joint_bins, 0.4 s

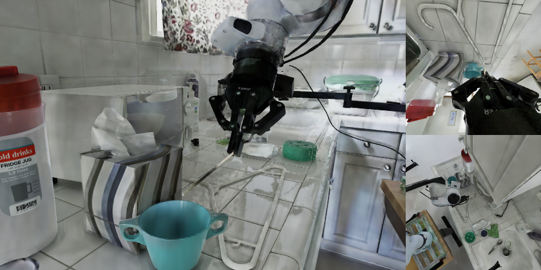R joints -20 -1 34 -141 54 142 -113, 480 197 134, 9 53 -84, -99 12 -3, 3. Camera 405 610 257, 29 -93 -24, -95 -31 2

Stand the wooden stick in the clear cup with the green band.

119 126 114 137 117 112 100 1
